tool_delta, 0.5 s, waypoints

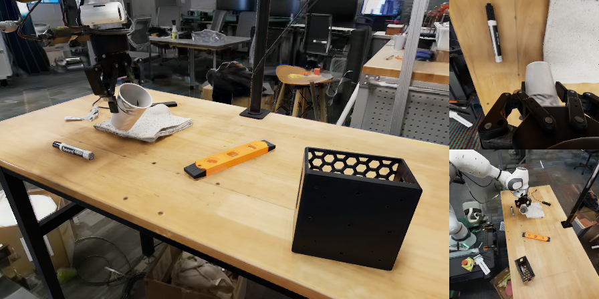R -219 225 653, 14 99 -8, 49 1 87, 61. Camera 327, 1 45 89, 100 -3 0

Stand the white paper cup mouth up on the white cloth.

R542572490494453484499
